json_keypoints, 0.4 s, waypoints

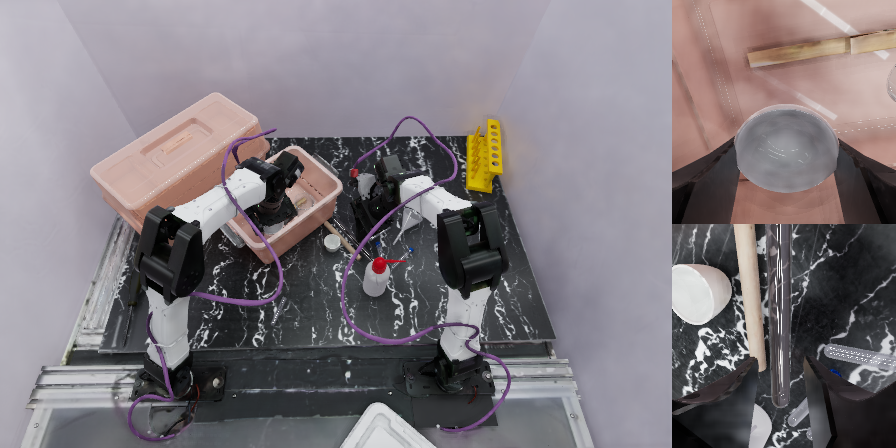R 361 -130 49, 13 49 -86, 55 -76 -35, 35. L 372 115 82, 32 24 -92, 54 -84 -3, 65. Camera -153 -28 897, 54 -3 -84, -2 -100 2
{"right": {"points": [344.8, -188.5, 152.6, 345.4, -108.8, 58.7, 375.8, -150.7, 39.6]}, "left": {"points": [334.1, 86.9, 191.9, 395.3, 79.4, 80.4, 349.0, 151.1, 82.9]}}

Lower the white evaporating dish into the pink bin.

{"right": {"points": [346.0, -188.5, 154.5, 347.4, -109.1, 60.5, 377.7, -150.6, 41.8]}, "left": {"points": [339.5, 87.0, 159.3, 400.3, 84.6, 49.5, 357.3, 145.0, 49.3]}}
